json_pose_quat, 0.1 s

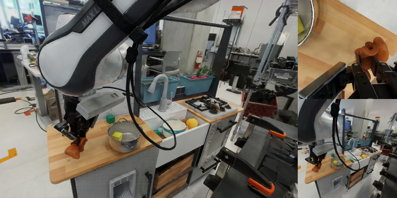R 688 347 76, 7 4 -100, -36 93 1, 19. Camera 294 455 395, 65 -65 -40, -67 -73 10
{"arm": {"position": [0.688, 0.347, 0.076], "rotation": [0.039, -0.182, 0.982, 0.013], "gripper": 0.019}}

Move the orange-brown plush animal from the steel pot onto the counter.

{"arm": {"position": [0.688, 0.348, 0.066], "rotation": [0.038, -0.182, 0.983, 0.012], "gripper": 0.000}}
